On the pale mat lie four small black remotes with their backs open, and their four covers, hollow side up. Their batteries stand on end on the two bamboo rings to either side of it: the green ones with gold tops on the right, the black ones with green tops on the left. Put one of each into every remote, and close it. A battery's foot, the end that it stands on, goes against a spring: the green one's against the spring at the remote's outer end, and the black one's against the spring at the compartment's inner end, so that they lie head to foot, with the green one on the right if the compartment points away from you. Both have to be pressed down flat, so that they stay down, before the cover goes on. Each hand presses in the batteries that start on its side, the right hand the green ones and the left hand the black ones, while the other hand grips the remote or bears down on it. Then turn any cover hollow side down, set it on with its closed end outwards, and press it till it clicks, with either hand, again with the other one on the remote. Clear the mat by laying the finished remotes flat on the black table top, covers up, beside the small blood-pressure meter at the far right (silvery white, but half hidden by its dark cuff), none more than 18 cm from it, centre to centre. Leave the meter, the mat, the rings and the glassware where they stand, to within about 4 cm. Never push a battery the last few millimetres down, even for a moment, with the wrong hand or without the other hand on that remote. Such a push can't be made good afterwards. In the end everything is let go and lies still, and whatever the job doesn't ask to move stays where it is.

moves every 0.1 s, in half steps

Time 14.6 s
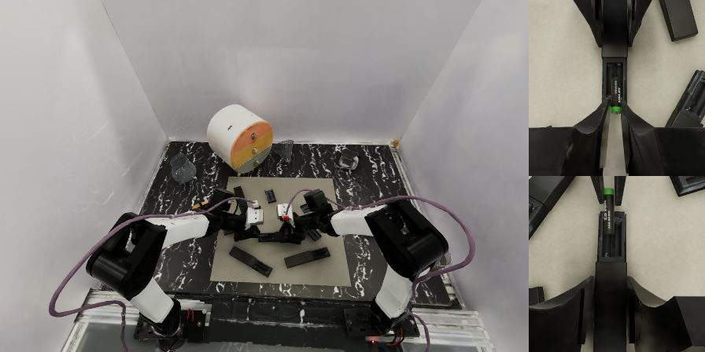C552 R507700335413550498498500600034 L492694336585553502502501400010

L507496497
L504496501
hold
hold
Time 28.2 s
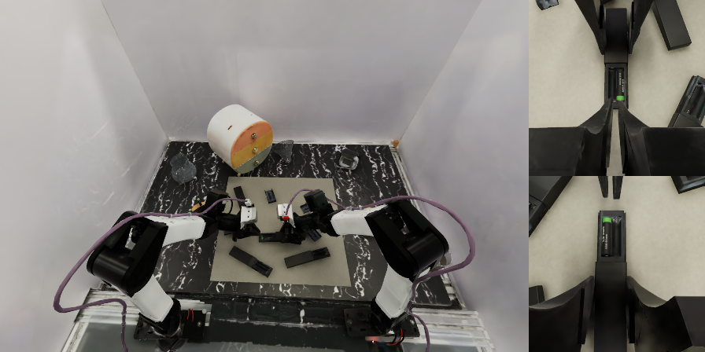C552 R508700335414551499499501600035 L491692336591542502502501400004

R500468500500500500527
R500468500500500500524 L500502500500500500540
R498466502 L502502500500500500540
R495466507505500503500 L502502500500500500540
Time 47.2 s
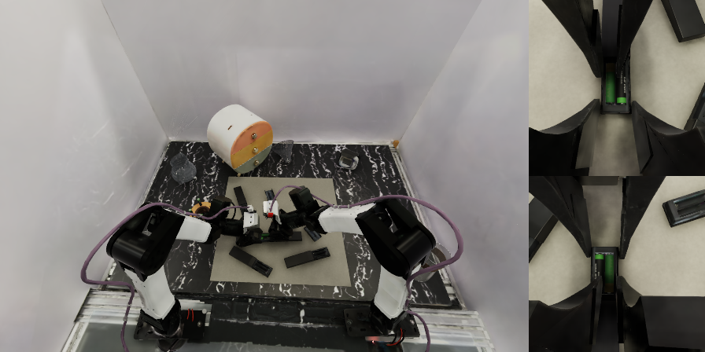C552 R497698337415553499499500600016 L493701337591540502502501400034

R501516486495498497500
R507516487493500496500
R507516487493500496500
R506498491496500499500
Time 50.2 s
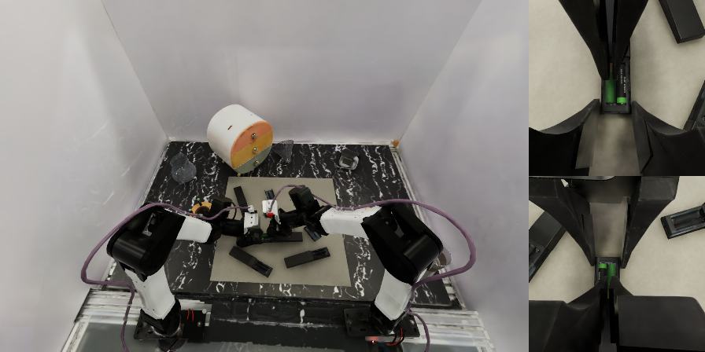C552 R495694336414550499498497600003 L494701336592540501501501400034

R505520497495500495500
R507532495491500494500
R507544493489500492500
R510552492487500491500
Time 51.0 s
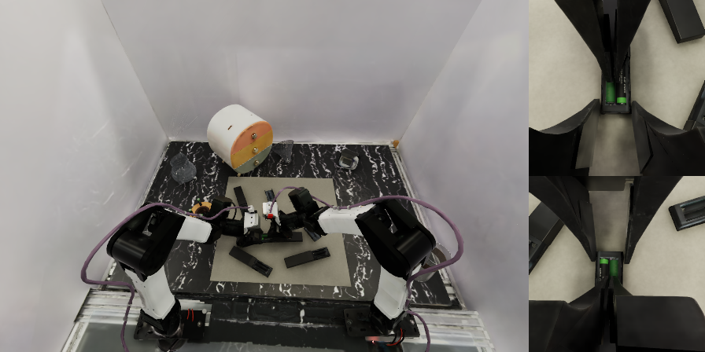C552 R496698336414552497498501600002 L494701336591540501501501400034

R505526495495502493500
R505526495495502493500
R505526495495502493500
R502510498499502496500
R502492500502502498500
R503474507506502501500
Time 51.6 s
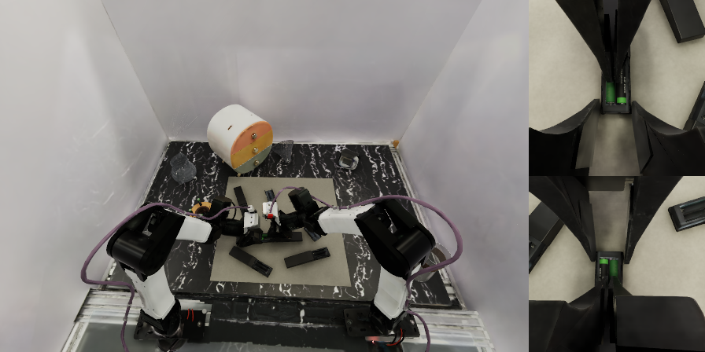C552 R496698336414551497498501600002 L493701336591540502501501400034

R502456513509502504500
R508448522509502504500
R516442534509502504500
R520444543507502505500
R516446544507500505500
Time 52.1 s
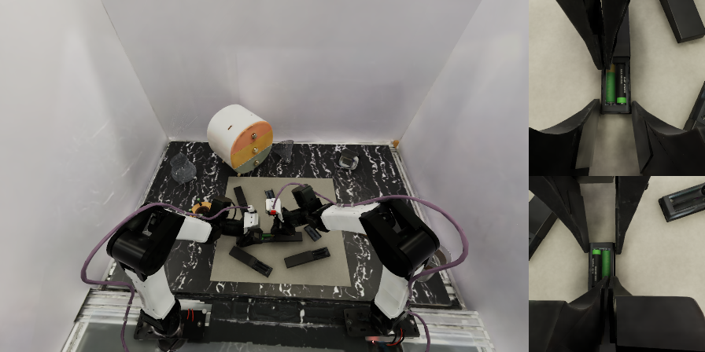C552 R500696339415552500501501600002 L493701336591540502501501400034

R508450534507498507500
R504458523505496507500
R501464515503494505500
R502462519503494505500
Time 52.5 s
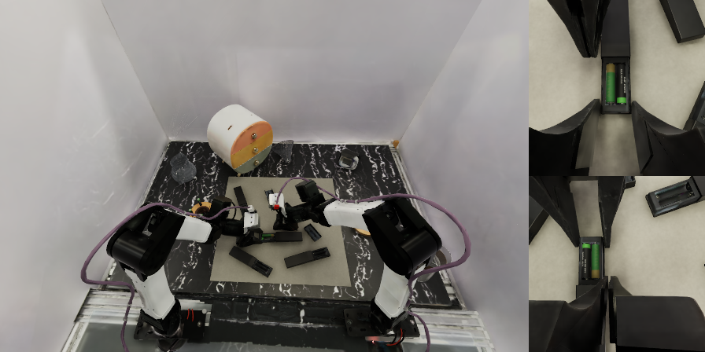C552 R502695342415552500501502600002 L493701336591540502501501400034

R502462521503494507500
R502466521501496506500
R499472514501496504500
R496476507501496504500
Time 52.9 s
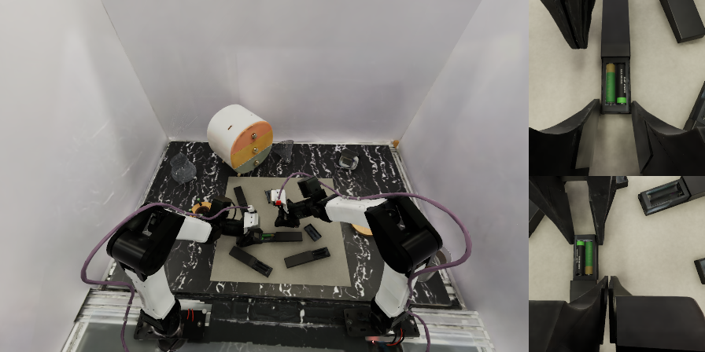C552 R503693344415552500501502600002 L493701336591540502501501400034

R493476505503494505500
R491474506503496505500
R491474506503496505500
R490474508503496507500
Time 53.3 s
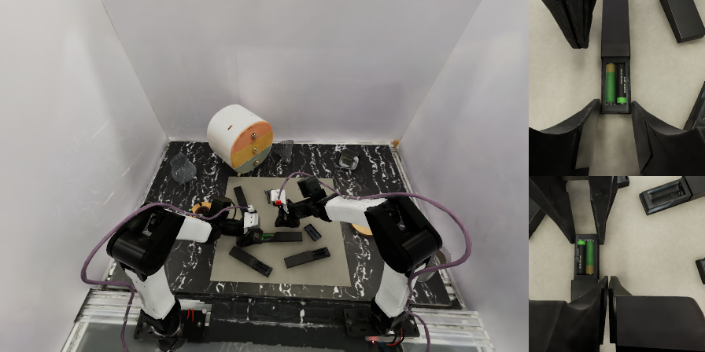C552 R503693344415552499501502600002 L493701336591540502501501400034

R493476507503496507500
R495482505503496505500
R500490502
R500494500
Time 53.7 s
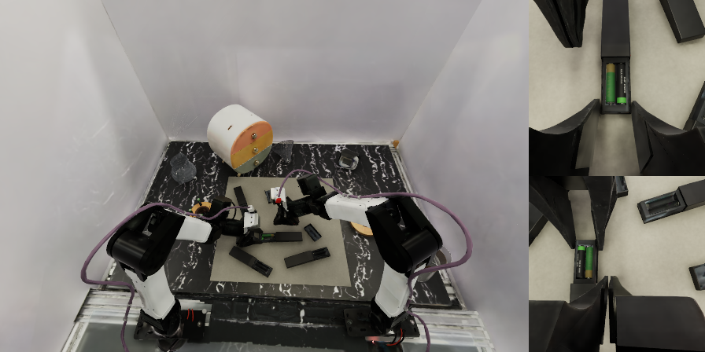C552 R502691345414550498499501600002 L493701336591540502501501400034

R500496500
R502496502
R500496502
hold
R500496502
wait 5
L500484500500500500528
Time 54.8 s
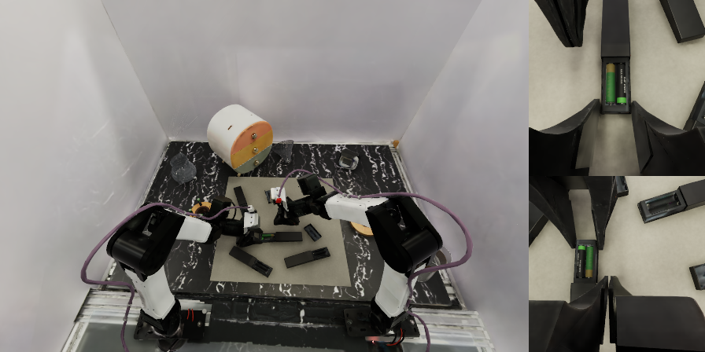C552 R502691345414550498499501600002 L493701336591540502501501400035

L500468500500500500528
R506488501 L500468500500500500524
R512478502504502501500 L502470502
R519474508504506501500 L501478504
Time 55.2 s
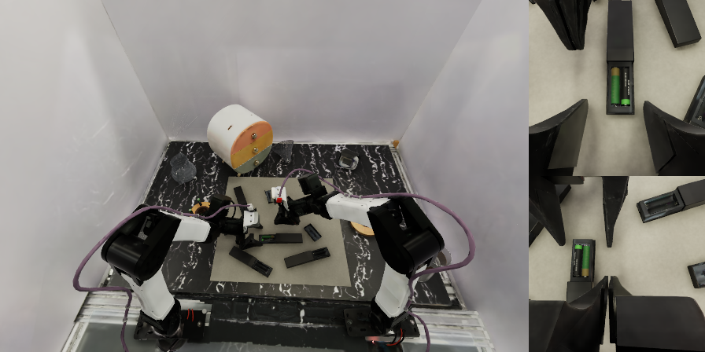C552 R503689345413550499499501600002 L493698336592540502501501400061

R524474513504510503500 L500490500
R522486525500520502500 L500490500
R518498532498530500500 L502490502
R504514542494542499500 L502488502
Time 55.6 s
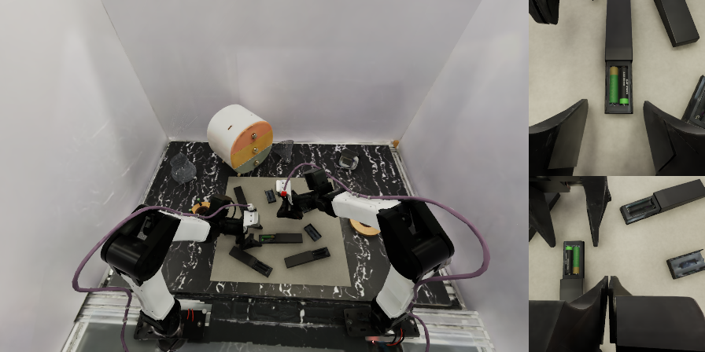C552 R505684349412548506505497600002 L493698336591541501501500400061

R496526550492552498500 L501490504
R491528557492560500540 L497486504
R489530565494564501540 L491484502
R484528570495566503540 L487472502496498497500
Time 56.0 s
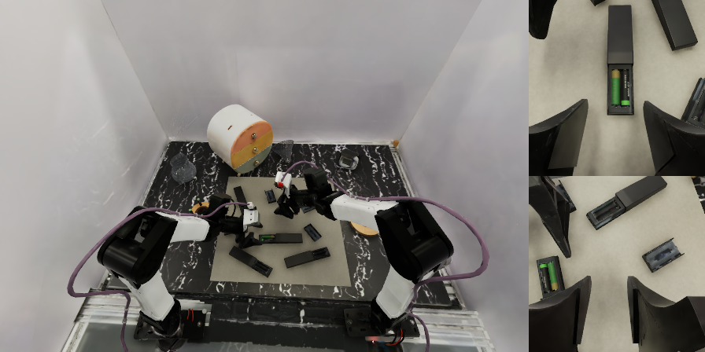C552 R504683359416547528530497595043 L493695336591541502501501400061

R483528576495568503516 L482462500495496495500
R487530577495570503511 L477450504488492489500
R488524581497570505500 L475446501480488486500
R487514587501570506500 L475446501470482478500
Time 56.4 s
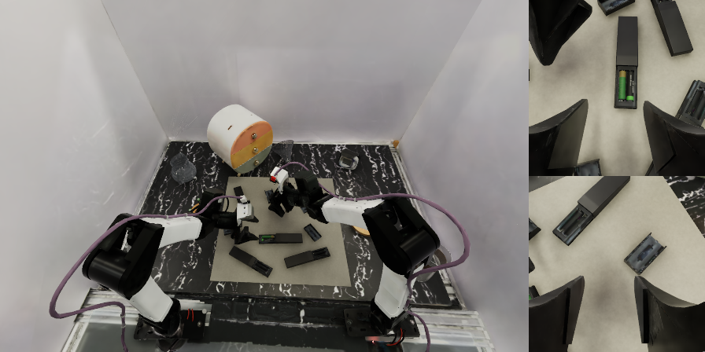C552 R501687367427549548555499584056 L490687339593537506507500400061

R488504589502572509500 L476448499461478472500
R491506588502572509500 L476450499455476469500
R492508584502572509500 L476454495454474466500
R494512582500572508500 L478454496454474464500
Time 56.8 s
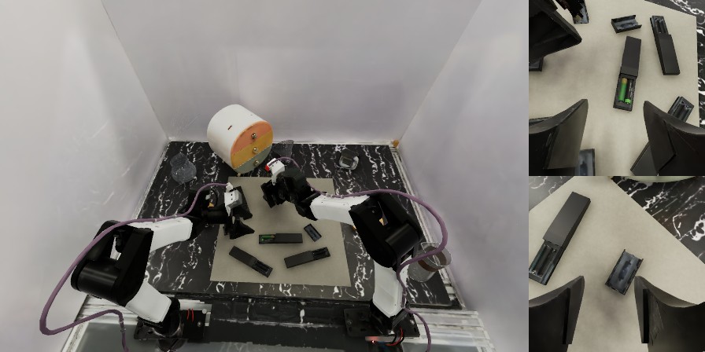C552 R498687378442547567576500565056 L485679341596526514519481404061

R494514580501572506500 L478450498456474465500
R500520573501570506500 L477446502458474463500
R503528566499568504500 L477442504458474463500
R510542551496560501500 L477442504458472463500
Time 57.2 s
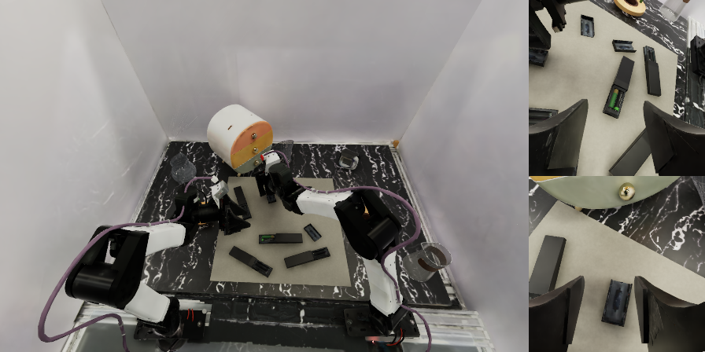C552 R494685389461543581590501543056 L481672342596514524528460413061

R513548537496552501500 L479444504460472464500
R516546522496538499500 L485458501471480474500
R519548508496528497500 L485462505474480477500
R516546501496520497500 L484468507476478479500
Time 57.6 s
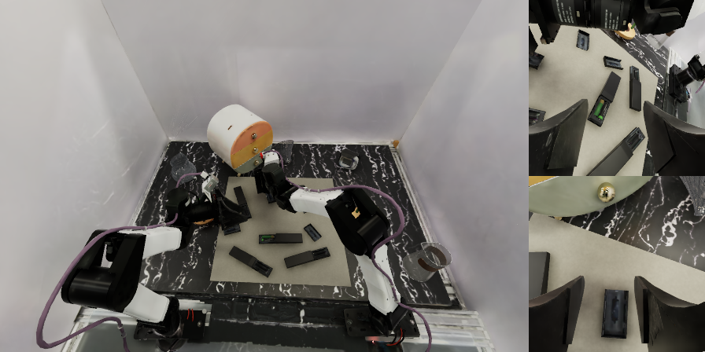C552 R495689393472545585595501530056 L479664343595505530528445422061

R513544498496516497500 L482476509476476479500
R511544498496514497500 L484484507479480484500
R509540498498512498500 L486488507481482484500
R507538497498512498500 L486488509482482486500
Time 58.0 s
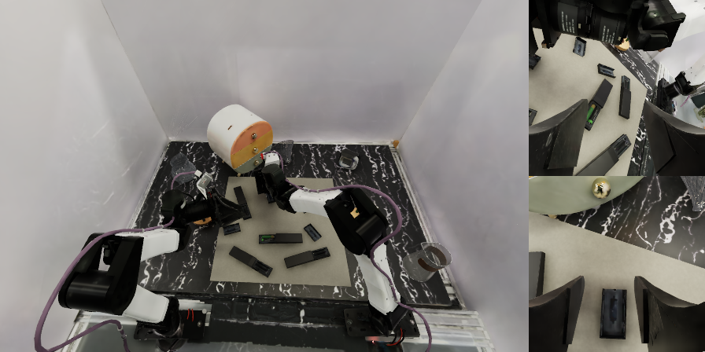C552 R496690393474545585596501529056 L478661343593501535528436429061

R507534497498512498500 L484490509484480487500
R507534497498512498500 L484490509484482487500
R507532497498510498500 L486494507486482489500
R505534497498510498500 L488496508488484489500
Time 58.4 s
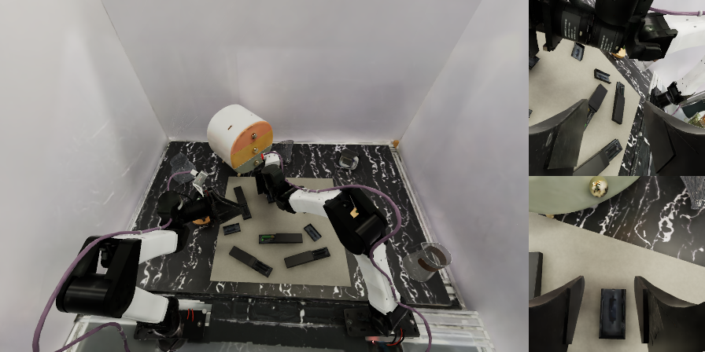C552 R496691393476546585596501527056 L476658344592499540528430434061

R505530497498508498500 L491502506491486492500
R504518499500506500500 L491506504493488495500
L491508504495488497500
R502494502 L491510504496490497500
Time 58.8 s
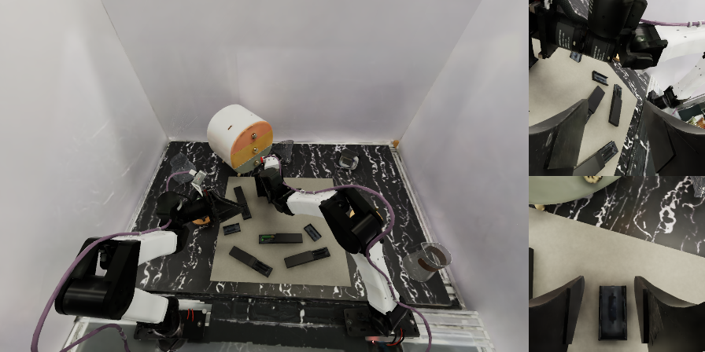C552 R497695393479547586597500524056 L476657344591498541528429435061

R502494502 L493510505496490497500
L493514505495490497500
L493512505496492497500
L495508505498494500500
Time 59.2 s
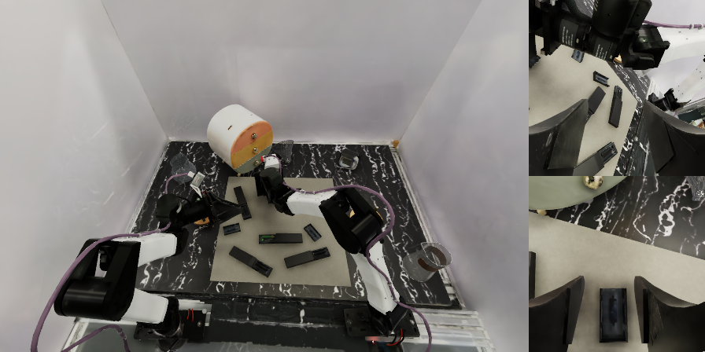C552 R496694393479546586597501524056 L476658344590498544529427437061

R503502496 L497506505
L499506504
L502506500
R498496500 L502506500
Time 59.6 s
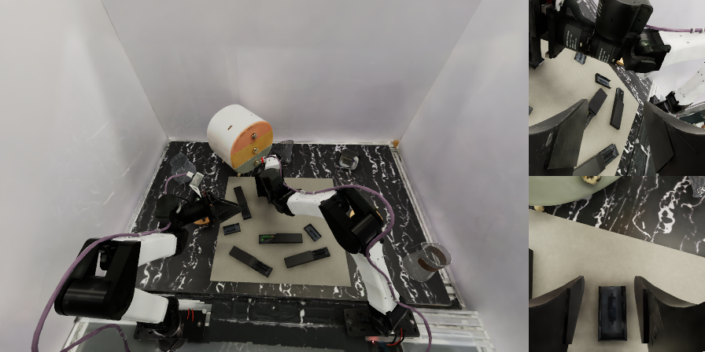C552 R497695393479546586597500524056 L475658345589498546530427438061

R498494500 L502504498
R498496500
R498496500
R498494500
R499504494496498499500
R500510490492498498500
R502524480485496495500
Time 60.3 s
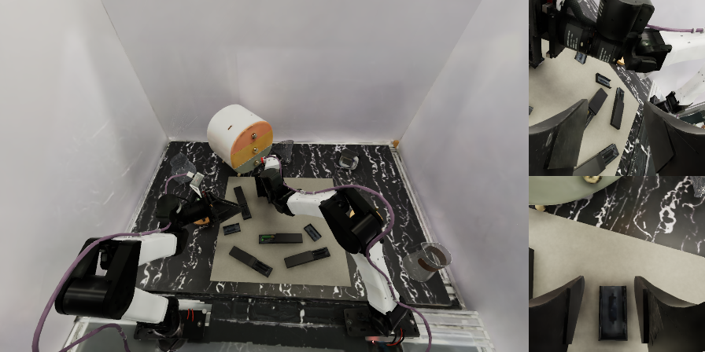C552 R497695392478547586597501524056 L475658345589498546530427438061

R508538471479496494500
R508536471479498494500
R507532473481498494500
R506522481487500495500
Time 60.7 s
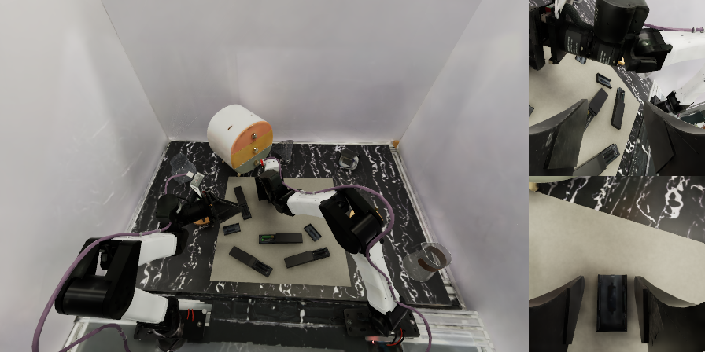C552 R497699390478553582597500526056 L475658345589498546530428438061

R505516487490500498500
R504510491492500498500
R504508493494500499500
R504506493494500499462
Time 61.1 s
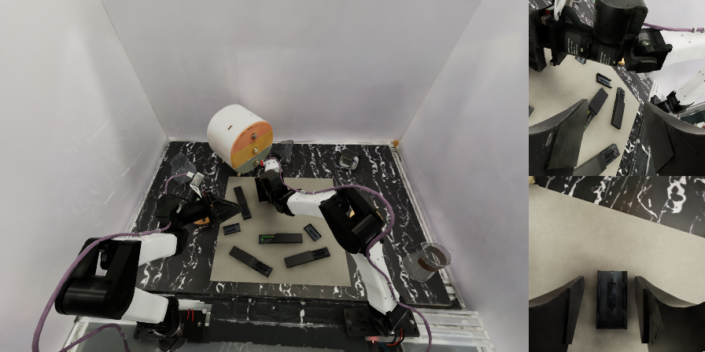C552 R498700389478555581597500526051 L475658345589498546530428438061

R503506495496500499462
R503504495496500499473
R501502494496500499487
R501504494496500499487
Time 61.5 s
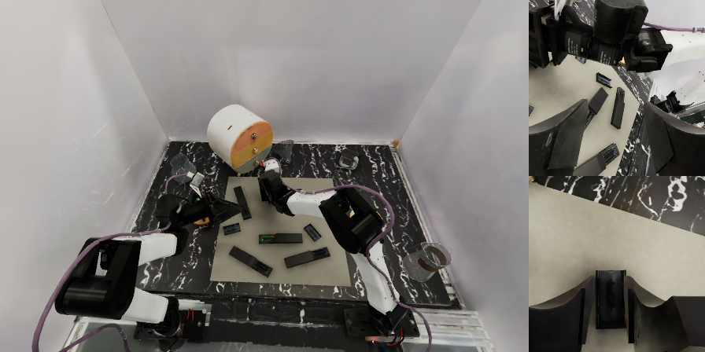C552 R498700388478556580597500526032 L475658345589498546530427438061

R501502496496500499487
R501488496498500500490
R500472498500500500490
R502460498501502504490
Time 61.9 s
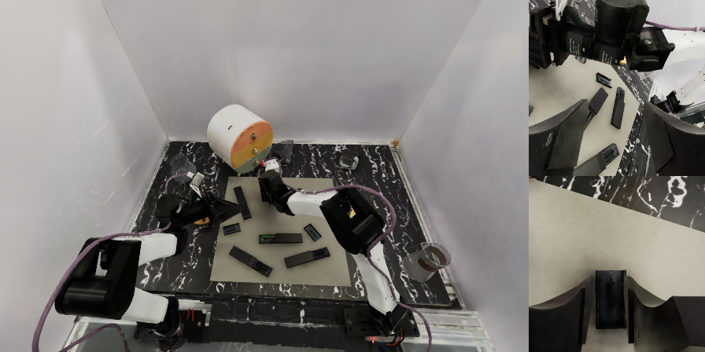C552 R498700388479557579597500526032 L475658345589498546530427438061

R506448501502502511490
R502434498502504521490
R500426492502504531490
R503432486502504543490
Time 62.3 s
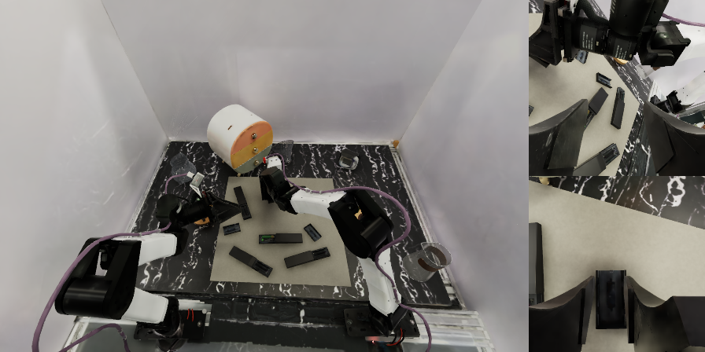C552 R498693384475558578596508525032 L475658345589498546530427438061

R505440485500506551490
R505446485499508557490 L504500501496498497500
R496440489502508562490 L508500502495496495500
R489430492503508566490 L515500505486490487500
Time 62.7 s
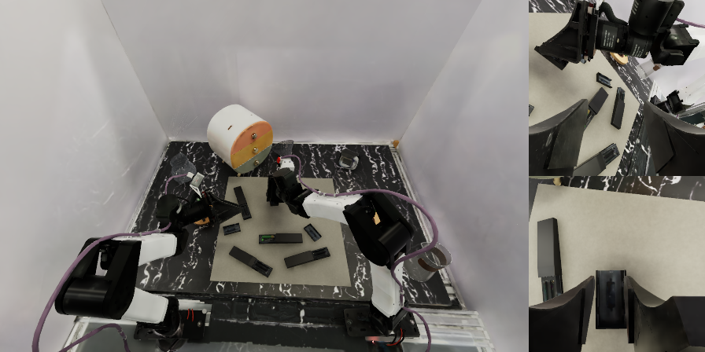C552 R501690378466557575593530519033 L475659345588498547531426440061

R487422493507506569490 L520500510481484482500
R487418493507506569490 L530498514474478475500
R489418494507508569490 L531494520469472469500
R487418491507508569490 L531490527468468465500
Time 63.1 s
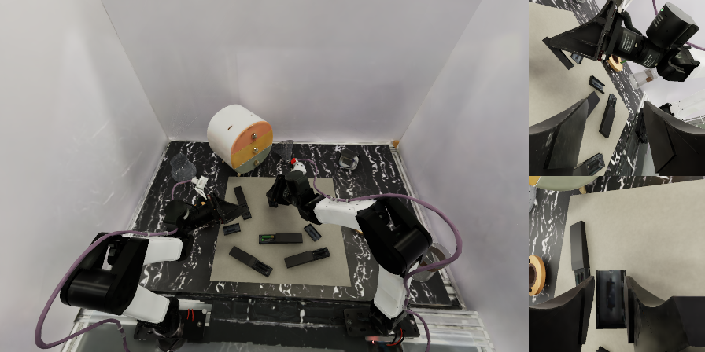C552 R501684374455549575582556513033 L480661345584498554528416453061

R489418492509508569490 L529486530467464463500
R492418490509506569490 L526486534467462461500
R494416491509508569490 L524484533467462461500
R494412491509508569490 L524482535467462461500
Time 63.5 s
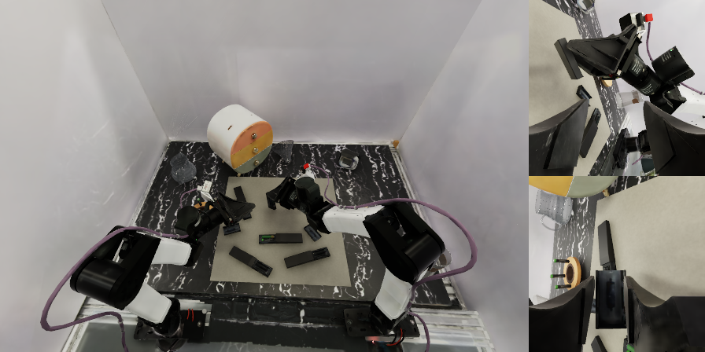C552 R502679370447539576565576506033 L485663347575498566521406473061

R494408489509508569490 L522482535467460461500
R494406487509506569490 L522478535469462461500
R497408485509506569490 L519476536471464462500
R497420495512506553490 L510478533480472469500
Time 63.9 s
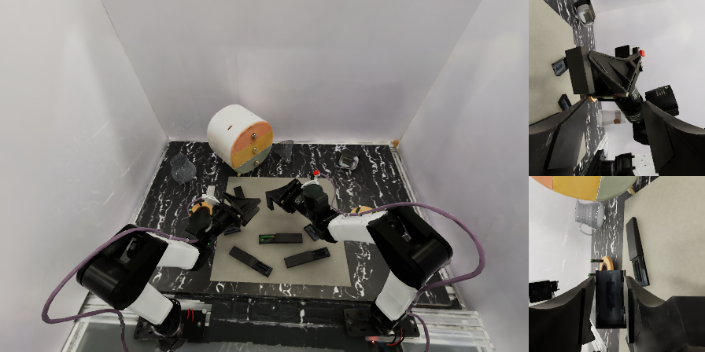C552 R502674366443528577544590500033 L490662349566499575511401489061

R499422496513506549490 L504484529484476476500
R501424496513506545490 L503486525489480482500
R502430492512504543490 L506490520491484484500
R501438494513504535490 L509490516493490486500
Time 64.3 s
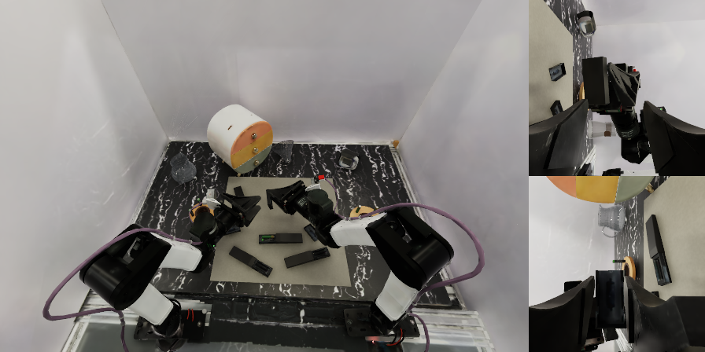C552 R502669364441518579525597497033 L490663351558501582505400498061

R499440494514504533490 L507488514496494489500
R501442494512504533490 L506484511500496490500
R504446491512504533490 L508482510502498492500
R502450492510504531490 L508482510502498492500
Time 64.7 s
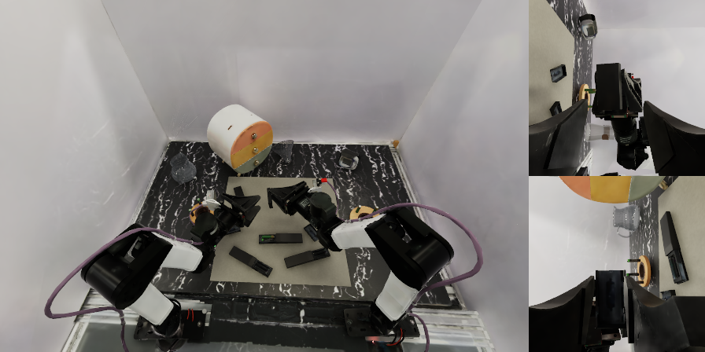C552 R503665363440512579513599496033 L489663352556502583503400500061

R502456492511506529490 L509480508502500492500
R501460494509506528490 L509482508504500493500
R502468498510506522490 L507484505
R504474503509506514490 L504490503
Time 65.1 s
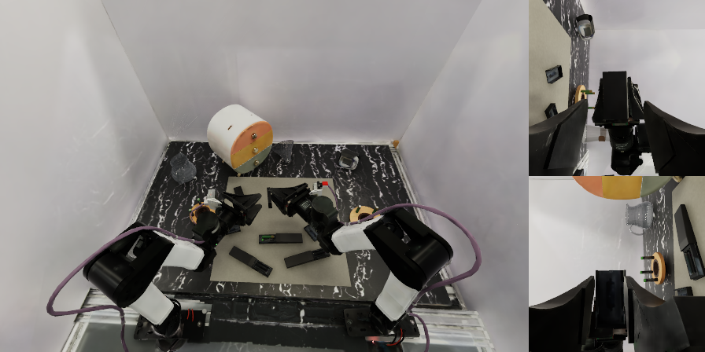C552 R502663361440507580504600495033 L490663353556501583501400501061

R503478505510506510490 L502488500
R503486505509504506490 L500488500
R503486505511504506490 L500488500
R503488505509504504490 L500492500
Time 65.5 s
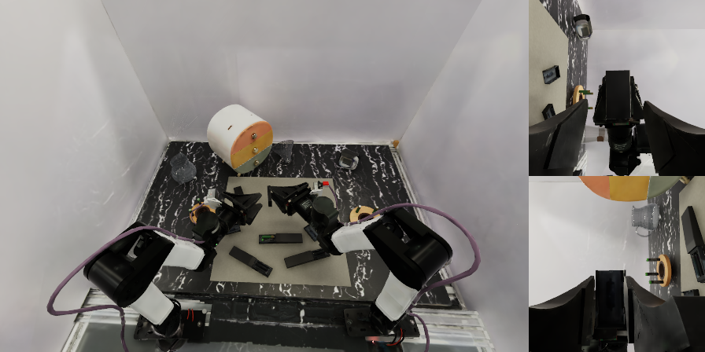C552 R503661362441503581501600497033 L491662353556500583500400500061

R502494502507504504490 L500496500
R502494502
R500494500
hold
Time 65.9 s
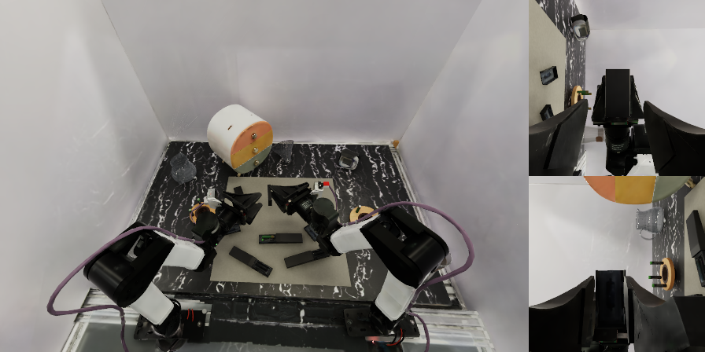C552 R503660362442500582499600500033 L491661353556499583500400499061

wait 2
R500504500
R500504500
R500504500
R500504500
R500504500
R500504500 L506500501
R500504500 L510502500
R500504500 L522502500
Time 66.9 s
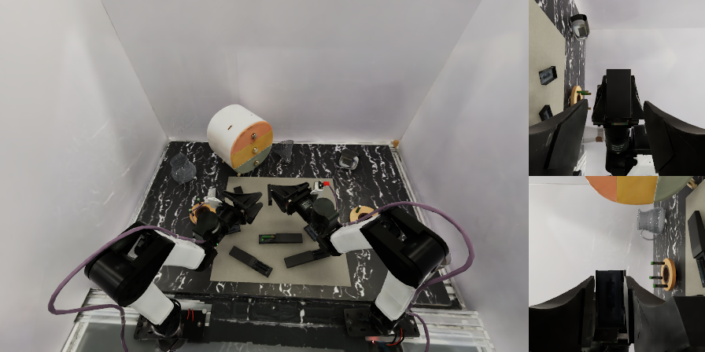C552 R503659362442499582498600500033 L492661353556499583499400499061

R500504500 L533504500
R500504500 L535502501
R498504500 L532502502
R498504500 L522504504
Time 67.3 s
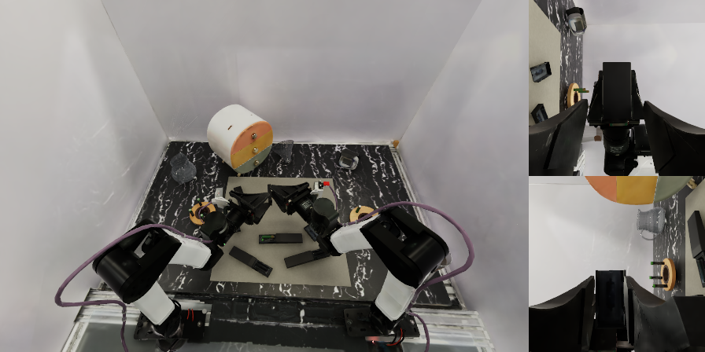C552 R503659362442499582499600500033 L498660352557498582499400498061

L515506505497496504500
L507508504497496504500
L504510503495496503500
L502514502495496505500
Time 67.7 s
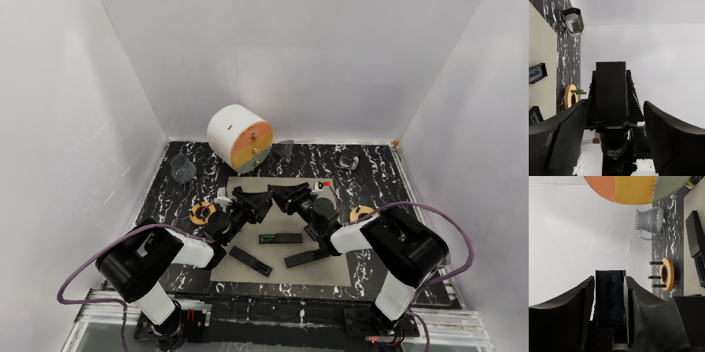C552 R503660362442500582499600499033 L499659353556497582498400497061

L500514502495498505500
L500514502495498505500
L500514502495498505500
L500512502
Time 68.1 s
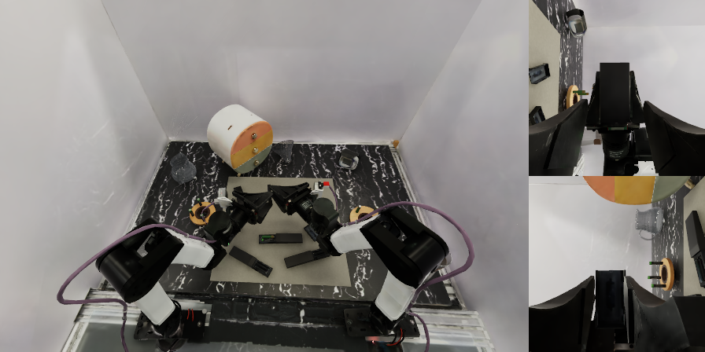C552 R503660362442500582499600499033 L499661353556499583499400499061

L500508500
L500502498500500502460
L500498498502500500460
L500496498502500500470
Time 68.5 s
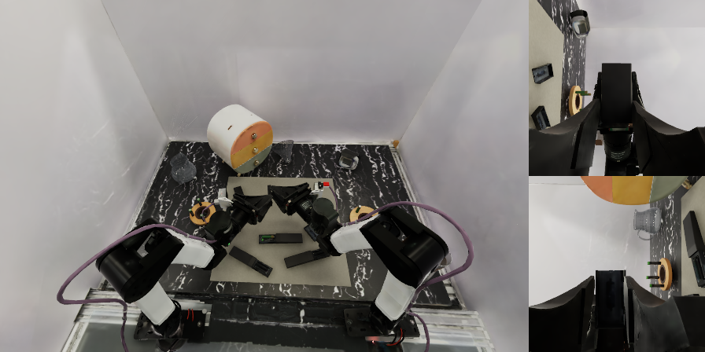C552 R503661362442501582500600499033 L499661353555500583500400500033

R500494500 L500500498502502500486
R500494500 L500498498502502500486
R500494500 L500498498502502500486
R500494500500498500524
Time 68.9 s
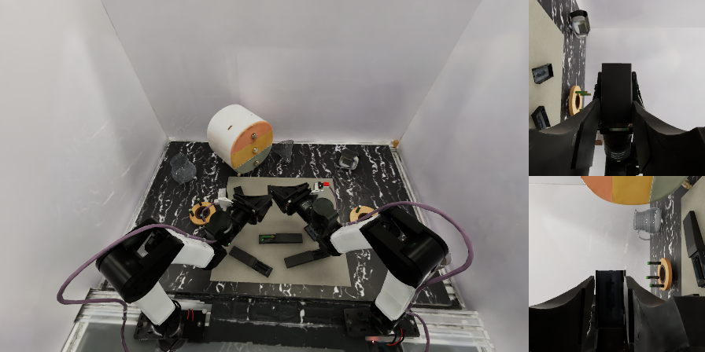C552 R503661362442501582500600499033 L499661353555500583500400500033

R500494500500500500524
R500494500502500500522
R500490500
R500490500
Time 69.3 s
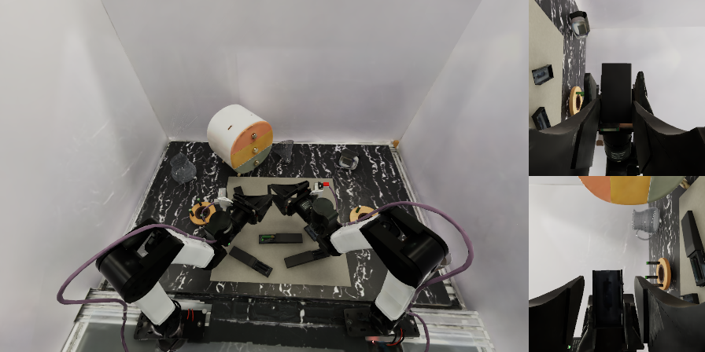C552 R503661362442502582501600498056 L499661353555499583501400499033

R500490500
R500490500
R508488500 L494496501
R516486501 L489492502500498498490
